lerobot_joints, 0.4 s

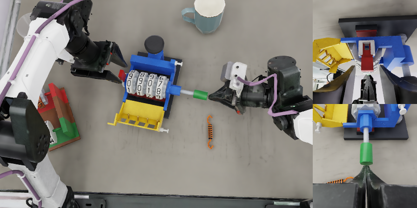R joints 19 89 37 17 -53 -31, 296 -73 87, 21 92 -34, 98 -22 1, 0. L joints -8 112 96 -76 16 -85, 349 172 124, -7 -28 -96, 97 -23 0, 43. Camera 14 6 891, 31 8 -95, 3 -100 -7
{"right_j1.pos": 18.6, "right_j2.pos": 88.9, "right_j3.pos": 37.1, "right_j4.pos": 17.2, "right_j5.pos": -52.8, "right_j6.pos": -30.9, "right_grip.pos": 0, "left_j1.pos": -8.0, "left_j2.pos": 111.5, "left_j3.pos": 96.3, "left_j4.pos": -75.6, "left_j5.pos": 16.5, "left_j6.pos": -85.1, "left_grip.pos": 47}

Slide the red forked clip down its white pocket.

{"right_j1.pos": 18.6, "right_j2.pos": 88.9, "right_j3.pos": 37.1, "right_j4.pos": 17.2, "right_j5.pos": -52.8, "right_j6.pos": -30.9, "right_grip.pos": 0, "left_j1.pos": -8.2, "left_j2.pos": 111.5, "left_j3.pos": 94.1, "left_j4.pos": -73.7, "left_j5.pos": 16.0, "left_j6.pos": -85.9, "left_grip.pos": 46}
